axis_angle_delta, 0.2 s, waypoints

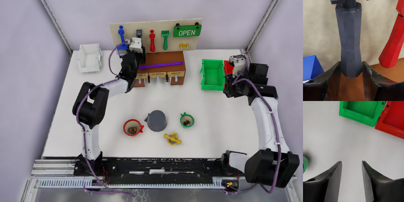R 312 -314 202, 68 18 -71, 26 -97 0, 35. L 565 96 204, 98 -20 2, -20 -98 0, 32. Camera -166 14 957, 49 3 -87, 1 -100 -3

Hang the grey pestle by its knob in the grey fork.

right position: -2.2 2.3 -1.1; rotation: -0.36 0.43 0.83 5.9; gripper: 3.5
left position: 0.0 0.0 0.0; gripper: 4.7
